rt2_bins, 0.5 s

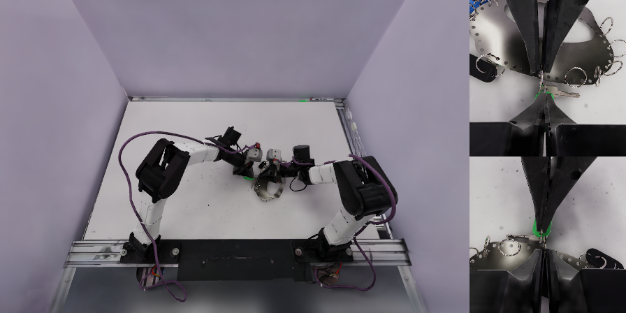R 289 -105 39, 15 92 -37, 99 -16 -1, 2. L 293 -66 37, -25 -81 -53, -97 19 15, 2. Camera -110 11 854, 52 -1 -86, -1 -100 0

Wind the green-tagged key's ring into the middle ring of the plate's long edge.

0 129 128 128 128 127 128 255 130 127 127 128 128 128 255
